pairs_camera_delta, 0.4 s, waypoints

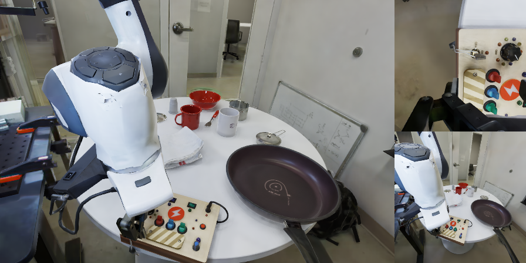R -98 179 465, 0 74 68, 31 -64 70, 75. Camera 474, 7 -86 -51

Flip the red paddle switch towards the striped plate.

position x=+3 y=+24 z=+10 rotation rx=+3.4 ry=+0.1 rz=-1.0 grip=+3
